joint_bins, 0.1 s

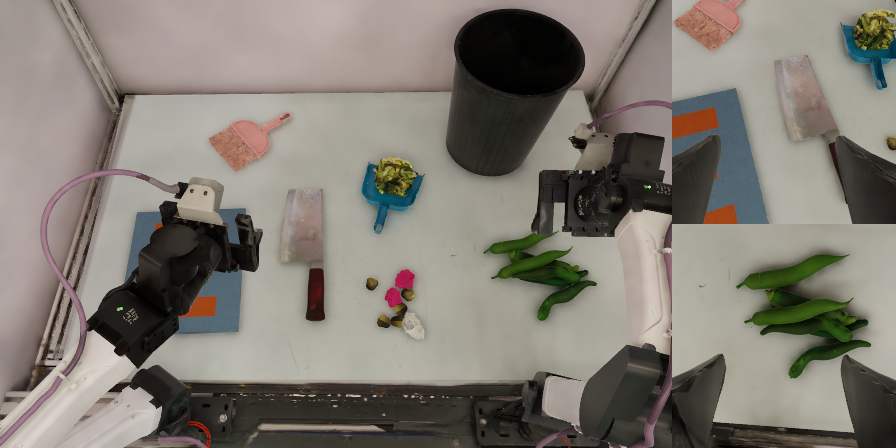R joints -14 72 66 -52 -12 -11, 287 -347 192, 56 8 -83, 3 -100 -8, 83. L joints -33 40 35 -16 -18 -9, 256 196 227, 92 -23 -32, -23 -97 6, 83. Camera -174 6 968, 51 3 -86, 2 -100 -2

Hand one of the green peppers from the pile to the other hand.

128 129 129 127 131 127 255 128 128 128 128 128 128 255
